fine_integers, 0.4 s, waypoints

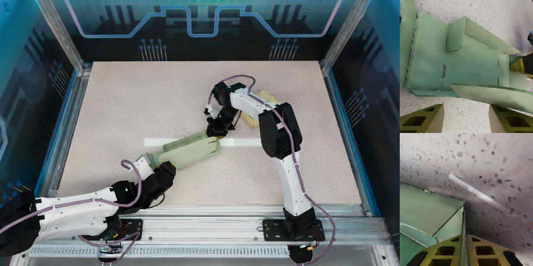R 345 -37 18, -28 40 -87, 33 -82 -48, 1. L 190 128 73, 75 -25 -61, 34 -65 69, 39. Camera -167 7 946, 50 0 -86, 0 -100 0
34545,-3655,1804,-26053,-5391,2739,97,18953,12821,7266,22528,8413,9200,3877

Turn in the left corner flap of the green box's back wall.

34473,-3720,1760,-26073,-5422,2783,0,19933,11685,9546,21427,8607,9324,3972
